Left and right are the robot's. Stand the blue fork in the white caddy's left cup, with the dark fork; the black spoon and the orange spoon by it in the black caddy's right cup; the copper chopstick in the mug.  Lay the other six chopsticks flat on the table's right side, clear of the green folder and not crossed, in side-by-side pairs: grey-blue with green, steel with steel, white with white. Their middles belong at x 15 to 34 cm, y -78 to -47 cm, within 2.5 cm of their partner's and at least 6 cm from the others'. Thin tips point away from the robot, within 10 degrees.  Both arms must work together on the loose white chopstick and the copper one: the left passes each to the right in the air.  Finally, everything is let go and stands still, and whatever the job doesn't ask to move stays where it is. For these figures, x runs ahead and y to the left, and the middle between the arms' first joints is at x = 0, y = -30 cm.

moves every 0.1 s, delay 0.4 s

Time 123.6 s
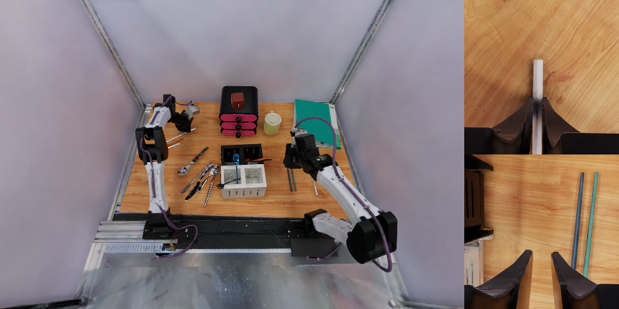C559 R556702366482575564598516509015 L438734434551581529551499414007

R464450527488486516500 L535427462518516497494
R474471511489488512500 L529430471519513496494
R479484499488489511500 L529428487524513494494
R483492492488489509500 L526438497525512494494
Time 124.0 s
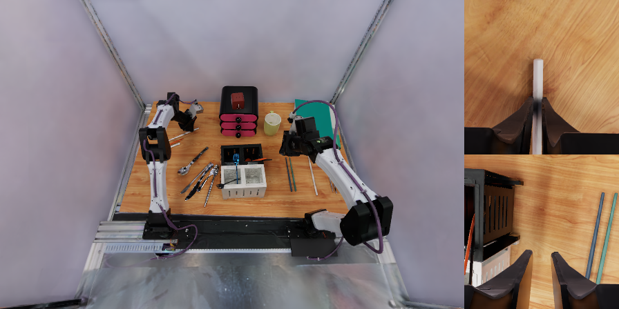C559 R550691374471576559596525514015 L443732432552582524547496412007

R481486498489489510500 L525454484520513494494
R484486500492491509500 L521460484517511495494
R486492495491491510504 L524452486519512494494
R487497490491491510500 L528446485521513494494
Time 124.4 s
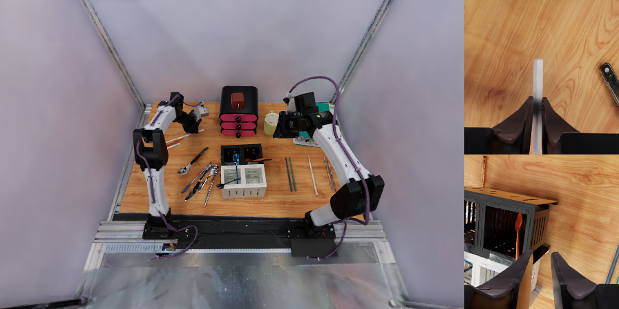C559 R543679383459575551591536521015 L453718420557579525535504406007

R486497490490490511500 L530445480522514494494
R487498491492491510500 L525449484520512494494
R487497491492490511500 L526450484520512493494
R487498490492490511500 L525451483519512493494
